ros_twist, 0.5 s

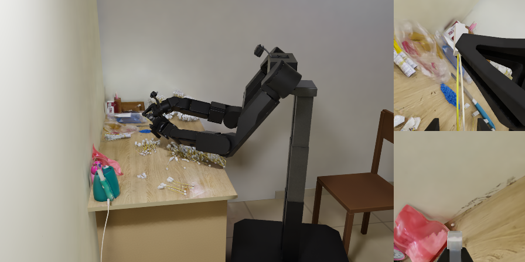R 667 -87 187, 85 47 -25, 20 -72 -67, 7. L 616 -61 152, 68 -73 -3, -53 -52 67, 26. Camera 123 1777 798, 13 -93 -34, -99 -14 0

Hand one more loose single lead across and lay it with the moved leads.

right_twist: {linear: {x: 0.001, y: -0.006, z: 0.000}, angular: {x: -0.01, y: 0.00, z: 0.00}}
right_gripper: {position: 0.000}
left_twist: {linear: {x: 0.013, y: -0.017, z: -0.002}, angular: {x: -0.01, y: 0.00, z: 0.01}}
left_gripper: {position: 0.000}
